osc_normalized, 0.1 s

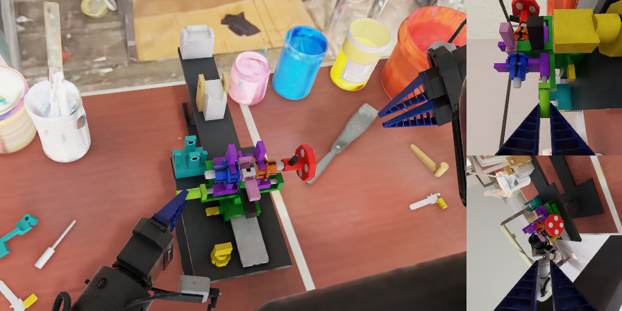R 356 -207 342, 9 82 -57, -49 -46 -74, 18. L 361 92 197, 69 -72 -1, -1 0 -100, 15. Camera 38 198 856, 49 -26 -83, -28 -95 14

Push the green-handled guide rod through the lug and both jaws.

[0.000, 0.000, 0.000, 0.000, 0.000, 0.000, 0.64, 0.000, -0.005, -0.001, 0.000, 0.000, 0.000, 0.77]
